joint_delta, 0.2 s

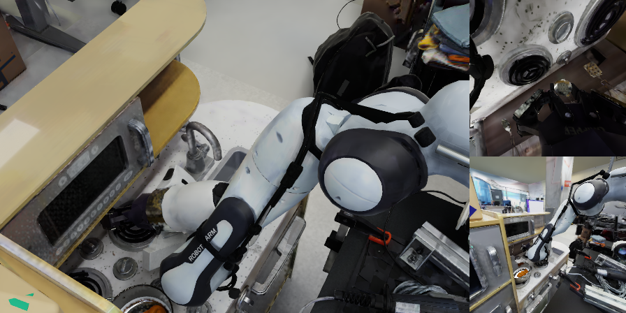R joints -6 79 16 -83 1 213 17, 792 86 84, 78 13 -61, 24 84 49, 40. Camera 275 432 983, 33 -54 -78, -85 -52 0

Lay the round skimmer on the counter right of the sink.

R485440497410500506502460
